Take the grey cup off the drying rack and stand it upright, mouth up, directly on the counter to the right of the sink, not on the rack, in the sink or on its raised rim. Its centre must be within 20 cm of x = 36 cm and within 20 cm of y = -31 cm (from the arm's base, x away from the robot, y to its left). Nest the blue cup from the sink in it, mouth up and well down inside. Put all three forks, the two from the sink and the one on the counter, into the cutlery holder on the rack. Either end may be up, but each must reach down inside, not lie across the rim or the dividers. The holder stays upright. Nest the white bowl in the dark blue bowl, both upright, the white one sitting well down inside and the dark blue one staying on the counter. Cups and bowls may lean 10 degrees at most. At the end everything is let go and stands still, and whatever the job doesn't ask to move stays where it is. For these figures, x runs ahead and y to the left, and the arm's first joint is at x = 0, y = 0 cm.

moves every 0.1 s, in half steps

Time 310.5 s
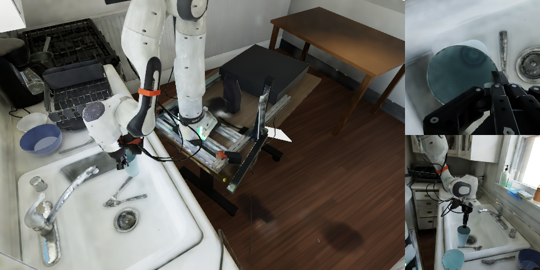C548 R420702393501599514520514403003e482559447

R485344577499520508497
R484348587497522508498
R483354595495524508498
R483358597495524506498
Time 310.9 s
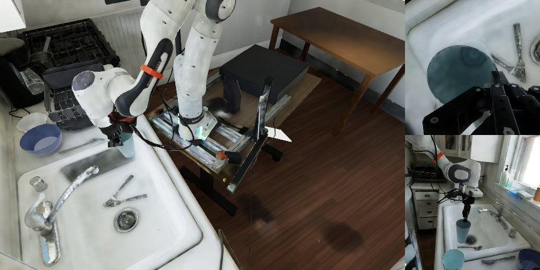C548 R417681405501599516506516402003e503560454

R491400569494516503498
R496438540494506503498
R501472514494500501498
R502492504
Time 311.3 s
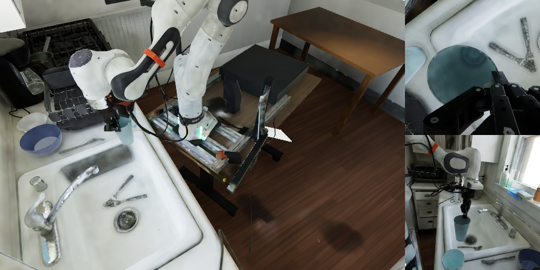C548 R416671411500599516500516401003e513562458

hold
hold
R498498504
R497498506
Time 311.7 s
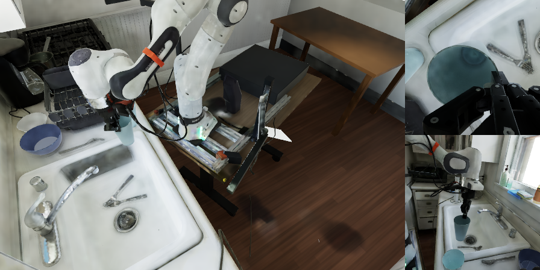C548 R416671411501599514501514401003e514562457

R500498504
hold
hold
hold
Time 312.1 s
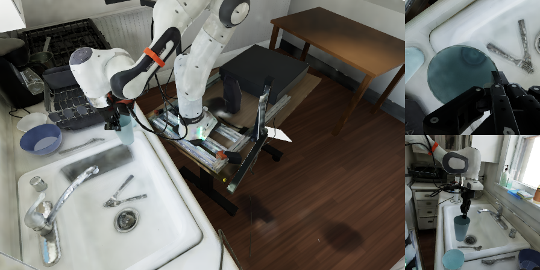C548 R417671412501599514502514401003e515563457

hold
hold
hold
R496502498
R496502498
R496502498
R496502498
R496502498
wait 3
